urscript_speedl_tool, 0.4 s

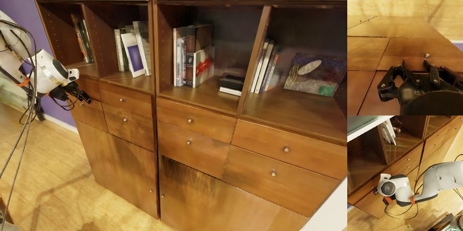R -518 478 903, 24 89 40, -88 3 47, 67. Camera 320, 1 53 85, 100 -2 0

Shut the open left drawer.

speedl(in_tool([-0.004, -0.004, 0.003, 0.01, -0.01, -0.01]), a=5)
rq_move(63)
